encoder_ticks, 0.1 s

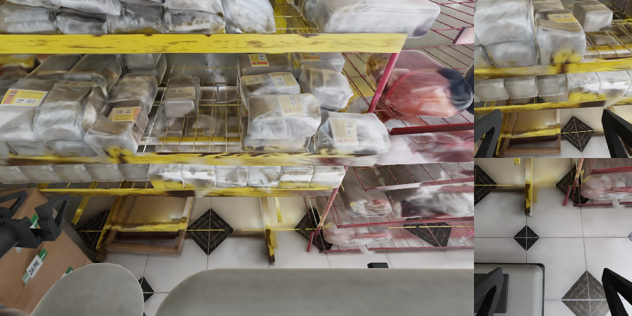R joints 59 67 5 -127 45 7 19, 236 -281 -216, 62 0 -79, 1 -100 0, 89. L joints 50 14 74 -143 40 31 -51, 325 449 110, 96 -7 -26, -8 -100 0, 89. Torso joints 644. Base. Camera 64 61 505, 69 0 -73, 0 -100 0
2724,2808,2105,603,2561,2128,2270,89,2612,2204,2895,426,2502,2398,1464,89,644,0,0,2048

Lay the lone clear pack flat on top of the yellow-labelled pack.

2724,2808,2105,603,2561,2128,2270,89,2612,2204,2895,426,2502,2398,1464,89,644,8,-6,2049
